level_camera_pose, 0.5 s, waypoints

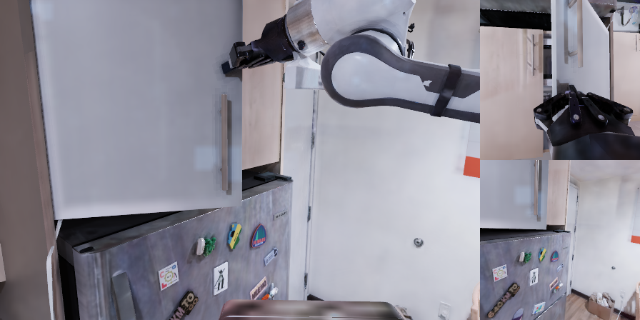R -24 -46 723, -75 32 58, -62 -2 -79, 0. Camera 243, 0 20 98, 100 0 0
R494488431425532558438498421000

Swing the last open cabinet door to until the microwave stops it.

R489489451427536558438500422000
